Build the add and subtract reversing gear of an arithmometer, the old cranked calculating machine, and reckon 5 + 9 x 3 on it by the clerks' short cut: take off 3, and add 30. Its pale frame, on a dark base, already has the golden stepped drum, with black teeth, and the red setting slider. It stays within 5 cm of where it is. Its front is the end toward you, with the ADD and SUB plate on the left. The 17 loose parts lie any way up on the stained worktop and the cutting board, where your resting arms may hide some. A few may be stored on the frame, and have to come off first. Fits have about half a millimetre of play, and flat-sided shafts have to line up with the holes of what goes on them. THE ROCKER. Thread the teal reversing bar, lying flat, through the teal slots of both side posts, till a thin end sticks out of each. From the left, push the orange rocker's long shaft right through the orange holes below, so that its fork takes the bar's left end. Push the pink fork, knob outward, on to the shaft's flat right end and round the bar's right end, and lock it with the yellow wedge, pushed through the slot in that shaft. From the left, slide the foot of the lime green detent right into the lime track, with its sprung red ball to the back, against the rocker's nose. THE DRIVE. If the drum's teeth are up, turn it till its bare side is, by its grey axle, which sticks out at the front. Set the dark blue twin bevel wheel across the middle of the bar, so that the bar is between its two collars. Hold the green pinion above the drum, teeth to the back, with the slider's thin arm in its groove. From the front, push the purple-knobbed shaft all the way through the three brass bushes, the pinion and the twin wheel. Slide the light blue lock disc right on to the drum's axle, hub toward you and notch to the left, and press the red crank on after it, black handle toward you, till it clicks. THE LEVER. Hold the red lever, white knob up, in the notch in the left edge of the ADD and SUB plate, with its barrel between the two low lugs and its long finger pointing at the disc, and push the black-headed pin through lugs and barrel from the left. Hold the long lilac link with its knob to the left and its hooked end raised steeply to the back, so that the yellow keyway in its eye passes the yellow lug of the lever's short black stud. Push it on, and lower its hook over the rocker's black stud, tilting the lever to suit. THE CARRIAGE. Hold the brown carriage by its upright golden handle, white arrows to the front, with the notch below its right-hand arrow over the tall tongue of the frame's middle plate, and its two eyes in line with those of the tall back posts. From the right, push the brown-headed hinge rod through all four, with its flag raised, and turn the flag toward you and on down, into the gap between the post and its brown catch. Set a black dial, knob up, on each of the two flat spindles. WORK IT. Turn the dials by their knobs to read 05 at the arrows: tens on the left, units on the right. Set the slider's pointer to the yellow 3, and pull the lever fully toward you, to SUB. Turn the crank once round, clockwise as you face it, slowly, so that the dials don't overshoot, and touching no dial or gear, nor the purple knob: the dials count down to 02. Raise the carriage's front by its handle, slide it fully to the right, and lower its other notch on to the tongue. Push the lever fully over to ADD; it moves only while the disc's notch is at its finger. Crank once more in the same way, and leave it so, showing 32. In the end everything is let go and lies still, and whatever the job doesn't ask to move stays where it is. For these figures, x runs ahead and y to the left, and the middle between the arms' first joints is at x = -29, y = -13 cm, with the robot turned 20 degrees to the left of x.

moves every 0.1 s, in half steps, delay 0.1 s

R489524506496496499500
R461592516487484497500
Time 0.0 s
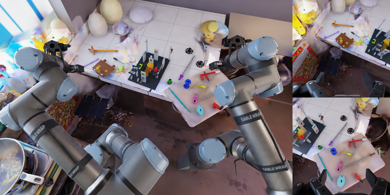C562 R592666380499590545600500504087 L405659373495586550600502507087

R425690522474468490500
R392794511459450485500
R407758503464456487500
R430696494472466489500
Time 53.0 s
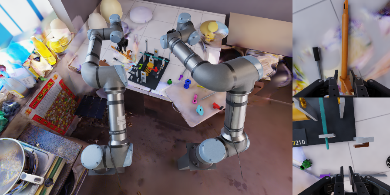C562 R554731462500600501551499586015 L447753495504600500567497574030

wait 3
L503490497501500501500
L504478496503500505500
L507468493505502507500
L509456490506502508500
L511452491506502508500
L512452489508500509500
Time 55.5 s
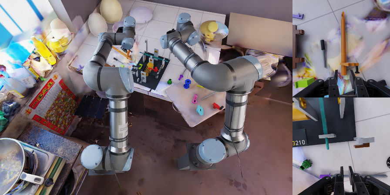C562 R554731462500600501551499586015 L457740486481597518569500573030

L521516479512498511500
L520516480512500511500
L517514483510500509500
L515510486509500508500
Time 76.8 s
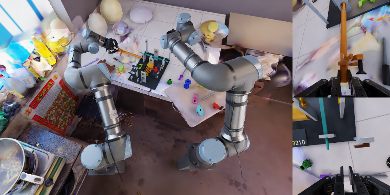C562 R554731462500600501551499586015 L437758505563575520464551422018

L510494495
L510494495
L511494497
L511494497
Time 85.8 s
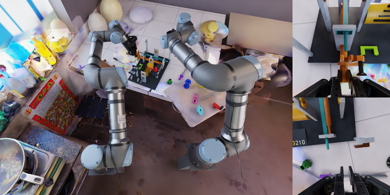C562 R554731462500600501551499586015 L475758488546587483459505409018

L521494492
L522494490
L525494490
L526494489
L528494487
L529494488
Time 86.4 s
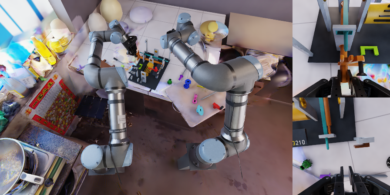C562 R554731462500600501551499586015 L475758488546587484459505409018

L526494489
L526494489
L526494489
L525494490
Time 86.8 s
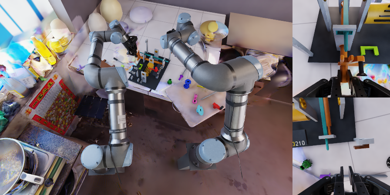C562 R554731462500600501551499586015 L476758487546587484459505409018

L523494489
L523494489
L522494490
L521494492
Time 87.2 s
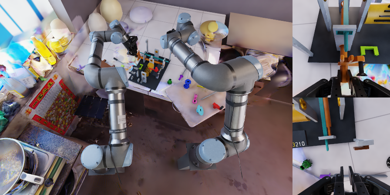C562 R554731462500600501551499586015 L476758487546587484459505409018

L521494492
L521494492
L521494492
L518494492
L518494492
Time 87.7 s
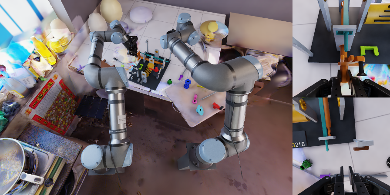C562 R554731462500600501551499586015 L477758487546587483459504409018

L518494492
L518494492
L518494492
L518494492
L518494492
L518494492
L518494492
L518494492
L517494493
L512494495
L511496497
L510496495
L507496498
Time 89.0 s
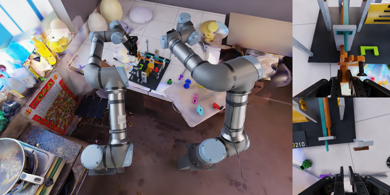C562 R554731462500600501551499586015 L477758487546587483459504409018

L504496498
L504496498
L503496500
L500498500
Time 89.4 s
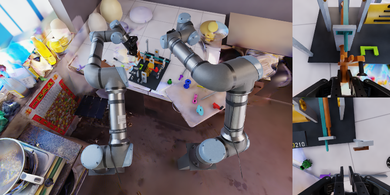C562 R554731462500600501551499586015 L477758487546587483458504409018

hold
L499498501
L496498502500500500490
L495498503
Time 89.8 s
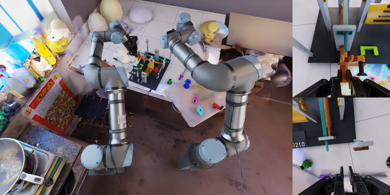C562 R554731462500600501551499586015 L477758487546587483458504409018

L492498503
L492500503
L492500503
L495500503
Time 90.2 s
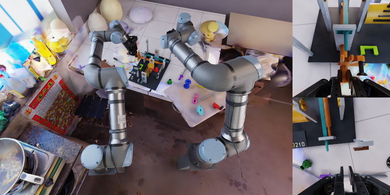C562 R554731462500600501551499586015 L476758487546587483458504409018

L496500502
L496500502
hold
hold
hold
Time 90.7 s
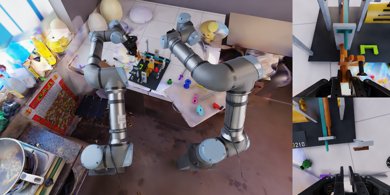C562 R554731462500600501551499586015 L476758487546587483458504409018

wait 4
L501498499500500503490
L503496500502500504490
L503496500503502505490
L504494498503502505490
L504492498503502505490
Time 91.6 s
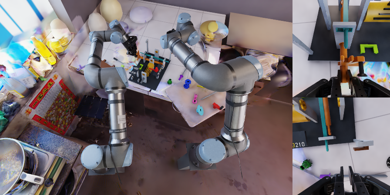C562 R554731462500600501551499586015 L475758487545588483458504409018

L504494498
L504494498
L503496500
L503496500
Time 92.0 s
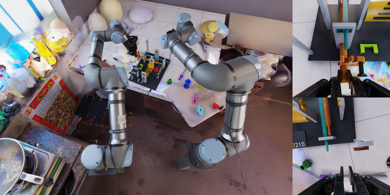C562 R554731462500600501551499586015 L475758487543589484457504410018

L503496500
hold
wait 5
L501500501500502500490
L503500500
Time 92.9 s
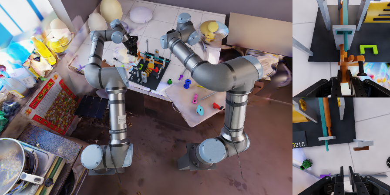C562 R554731462500600501551499586015 L476757487543589484457504410018

L503500500
L505504497
L507508495
L507508495
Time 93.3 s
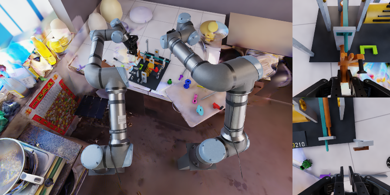C562 R554731462500600501551499586015 L476756487543589484457505410018

L507508495
L508508494
L507506495
L507506495
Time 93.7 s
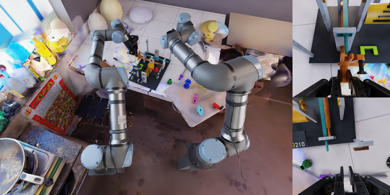C562 R554731462500600501551499586015 L477757487543589484456505410018

L508506494
L508506494
L509506492
L512506492
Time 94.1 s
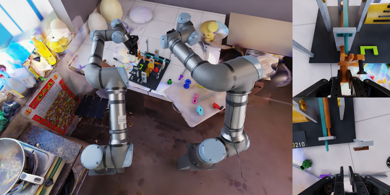C562 R554731462500600501551499586015 L477757487543589484457505410018

L512506492
L512506492
L512506492
L512504492
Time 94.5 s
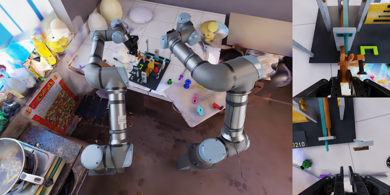C562 R554731462500600501551499586015 L477757487543589484457505410018

L512506492
L512506492
L511506494
L511506494
L511506494
L512506492
L512506492
L512506492
L511506494
L511506494
L511506494
L510506495
L508506494
L507506495
L507506495
L507508495
L504508496
L504508496
L504508496
L504508496
L504508496
L504508496
L504508496
L504508496
L504508496
L504508496
L504508496
L504508496
L504508496
L504508496
L504508496
L504508496
L504508496
L504508496
L504508496
L504508496
L504508496
L504508496497500497490
L504508496
L504508496
L504508496496500496490
L504508496
L504508496
